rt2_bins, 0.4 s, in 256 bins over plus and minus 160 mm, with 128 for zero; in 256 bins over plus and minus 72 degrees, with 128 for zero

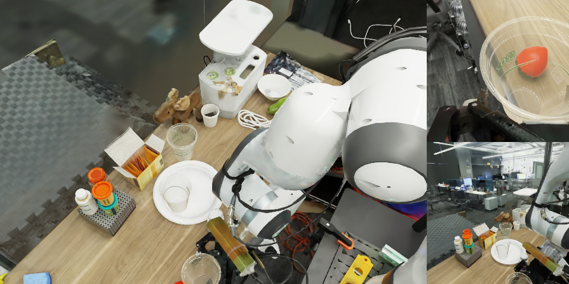R 406 203 48, 26 72 -64, 94 -34 -1, 82. Camera 242 396 978, 34 -49 -80, -82 -57 0

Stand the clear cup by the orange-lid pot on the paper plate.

0 120 124 137 128 128 128 1
